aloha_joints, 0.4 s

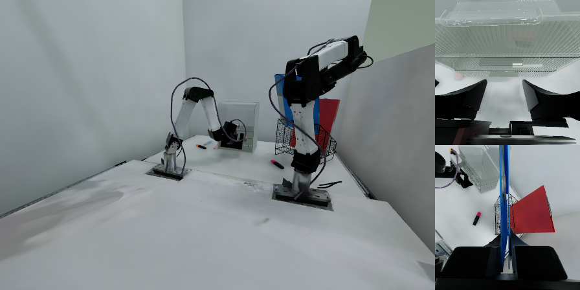R joints -43 71 93 -84 -64 -89, 261 -337 384, 72 56 -41, 69 -56 45, 5. L joints -40 115 41 50 -42 -15, 383 79 50, 95 0 -31, -1 -100 -2, 86. Camera -700 -224 399, 89 34 -29, 36 -93 0
[-0.690, 2.010, 0.716, 0.880, -0.726, -0.261, 0.96, -0.747, 1.235, 1.615, -1.467, -1.109, -1.555, 0.06]

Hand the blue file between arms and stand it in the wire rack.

[-0.683, 2.003, 0.731, 0.895, -0.719, -0.236, 0.95, -0.704, 1.377, 1.667, -1.467, -1.045, -1.522, 0.00]
